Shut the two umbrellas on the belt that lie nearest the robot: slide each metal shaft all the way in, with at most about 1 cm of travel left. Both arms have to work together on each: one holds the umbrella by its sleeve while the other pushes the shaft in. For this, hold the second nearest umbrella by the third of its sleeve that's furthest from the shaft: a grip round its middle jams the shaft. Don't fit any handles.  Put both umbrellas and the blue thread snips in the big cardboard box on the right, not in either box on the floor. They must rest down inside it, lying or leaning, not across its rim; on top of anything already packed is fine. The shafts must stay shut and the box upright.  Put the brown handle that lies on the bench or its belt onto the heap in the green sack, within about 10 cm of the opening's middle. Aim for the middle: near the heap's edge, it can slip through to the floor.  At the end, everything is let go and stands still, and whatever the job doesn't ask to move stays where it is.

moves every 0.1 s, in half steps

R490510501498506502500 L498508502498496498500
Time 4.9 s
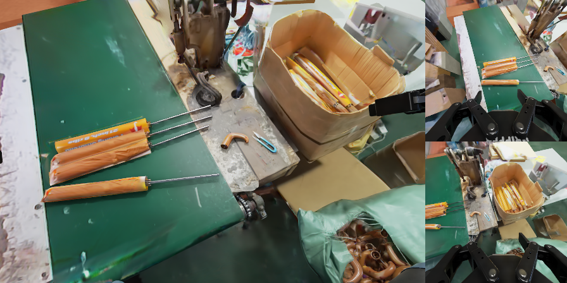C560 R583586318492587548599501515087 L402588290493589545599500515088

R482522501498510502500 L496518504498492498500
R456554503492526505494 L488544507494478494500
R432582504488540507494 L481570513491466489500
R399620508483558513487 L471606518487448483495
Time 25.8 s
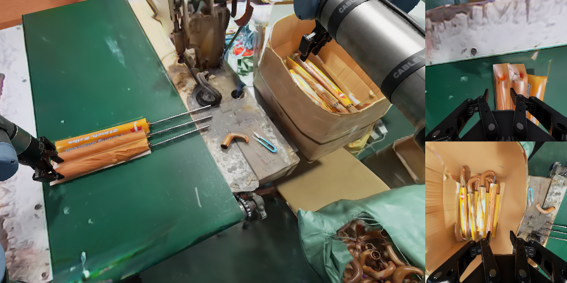C560 R574625401495599509419501441046 L378674322508600502467500594058

R294462423491420489484
R287490420489416487487
R283510420489414487487
R291544421491412489491
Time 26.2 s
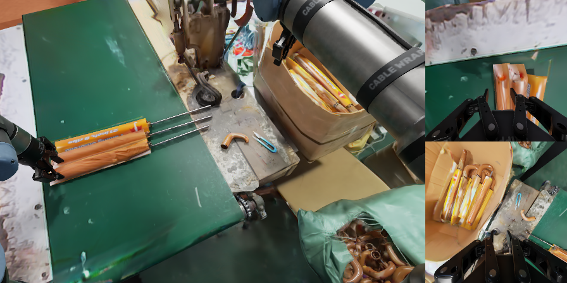C560 R548623392498600503444501417032 L378674322508600502467500594058

R296572423493410492492
R316610430496410494500
R332640437498412496500
R347664444498414498500
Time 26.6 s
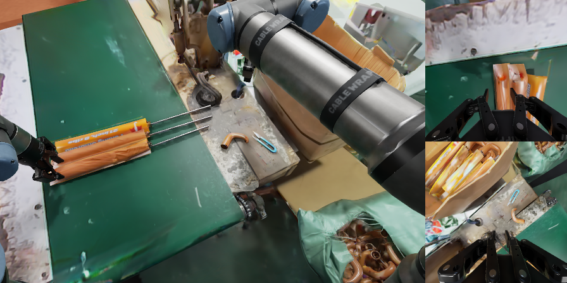C560 R525635383500600500478500402026 L378674322508600502467500594058

R359680447500414500500
R367688449500416500500
R373692452500416500500
R385678457500424500500
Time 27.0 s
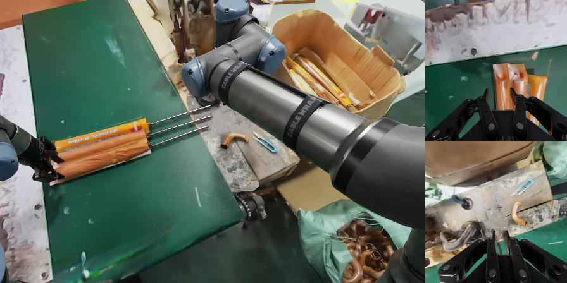C560 R511654378500600500509500400026 L378674322508600502467500594058

R394664459500430500500
R418630469500446500500
R437600476500458500500
R459564483500474500500
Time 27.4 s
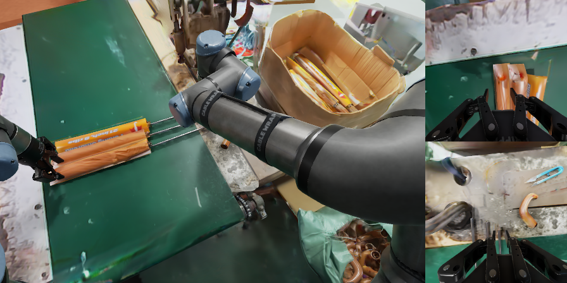C560 R498674374500600500537500407026 L378674322508600502467500594058

R477538490500484500500
R486520493500492500500
R494508498
R496504498
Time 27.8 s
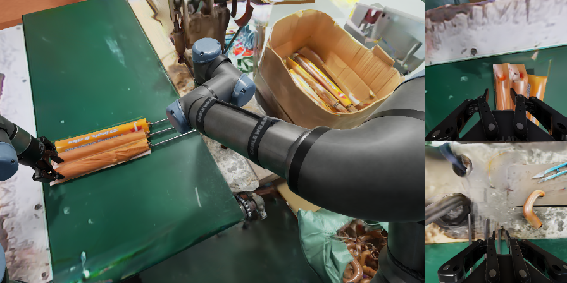C560 R496677373500600500542500409026 L378674322508600502467500594058

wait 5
R500508498 L496504498
R498518498 L494508498
R498532498 L494514496
R498542498 L492518496
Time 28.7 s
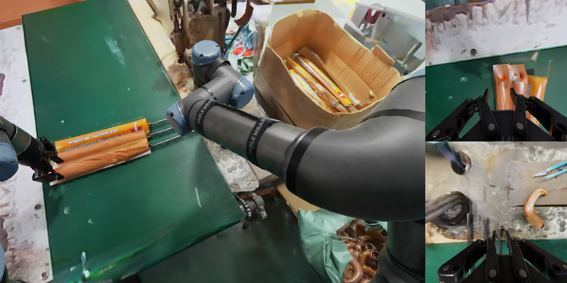C560 R496679372500600500542500409026 L378674322508600503467500594058

R498546498 L494526496
R498544498 L496532498
R500534500 L498536498
R500522500 L498538498
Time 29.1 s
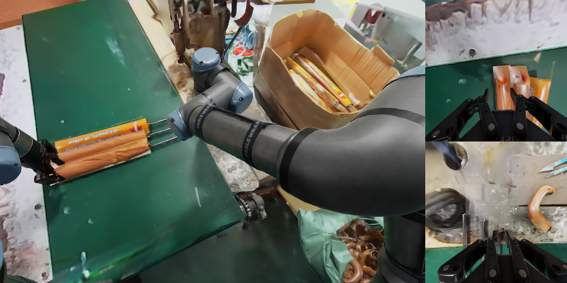C560 R496684372500600500542500409026 L377678321508600503467500594058

R500512500 L500540500
R500506500 L500540500
L500540498
L500538498
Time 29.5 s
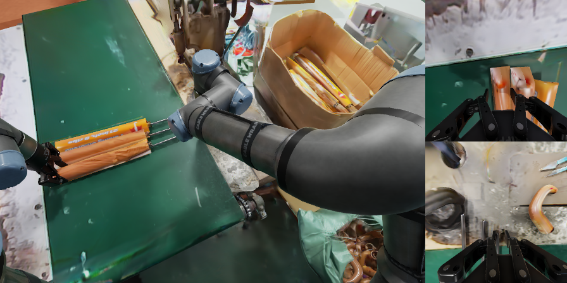C560 R496686372500600500542500409026 L377682321508600503467500594058

L500530498
L500520500
R500500500500500500473 L500514500500500500460
R500502500500500500473 L500510500500500500460
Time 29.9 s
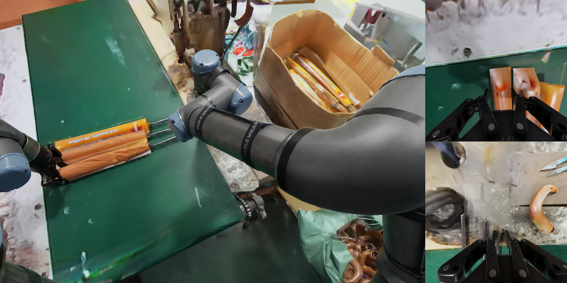C560 R496686372500600500542500409026 L377685321508600503467500594058

R500502500500500500473 L500506500500500500460
L500504498
R500500500500500500489 L500504498500500500460
R500500500500500500491 L500504498500500500463
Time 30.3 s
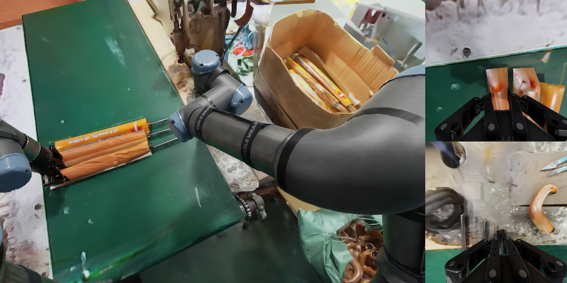C560 R496686372500600500542500409009 L377685321508600503467500594036

R500500500500500500491 L500504498500500500464
R500500500500500500491 L500502498500500500464
L500502498500500500464
R495496492 L502500494
R487492483 L504500492
R476486470 L507496484
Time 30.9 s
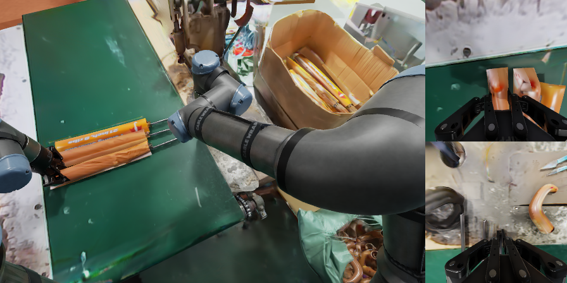C560 R495686372500600500542500409009 L377685321508600503467500594036

R467482458 L510492477
R453480451 L512490475
R441480448 L510490477
R417484443 L507492484
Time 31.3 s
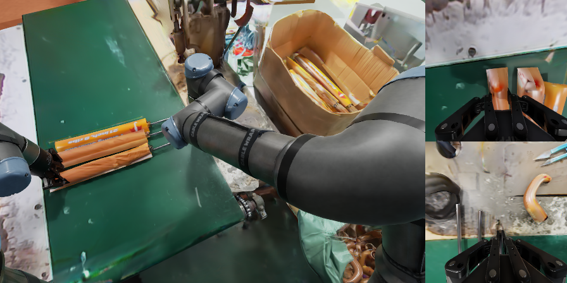C560 R490684366501600500542500409008 L378684318508600503467500594036

R394488437 L505494490
R374492434 L502498494
R360492431 L502498496
R354496429
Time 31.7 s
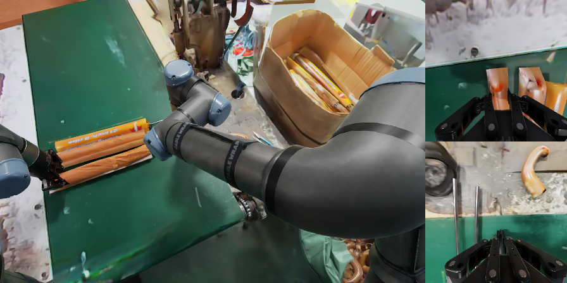C560 R477683358501600500542500409008 L378684317508600503467500594036

R352498428
R368498435
R381498442
R409498456
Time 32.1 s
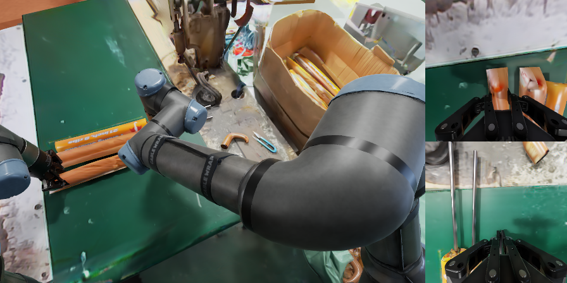C560 R461683351501600500542500409008 L379684317508600503467500594036

R428498465
R446498474
R457498479
R471498486
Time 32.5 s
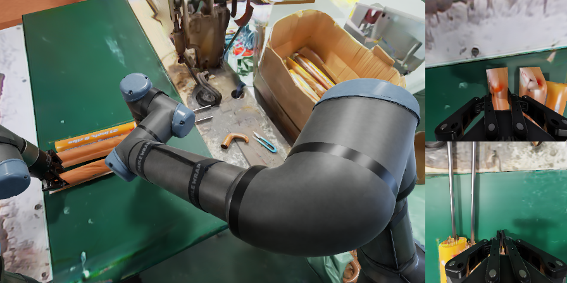C560 R454683347501600500542500409008 L379684317508600503467500594036

R481498491
R488498495
R490498497
R490496497
R490496497
R492496497
R492496497
